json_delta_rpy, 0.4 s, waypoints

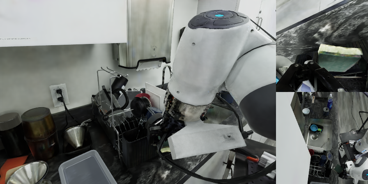R 372 224 329, 26 -27 -93, 69 73 -2, 70. Camera 244 552 622, 55 -76 -35, -81 -58 -1

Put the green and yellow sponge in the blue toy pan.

{"arm": {"position": {"x": -5.3, "y": -13.8, "z": 82.8}, "rotation": {"roll": 8.0, "pitch": 7.3, "yaw": 6.1}, "grip": 0.33}}
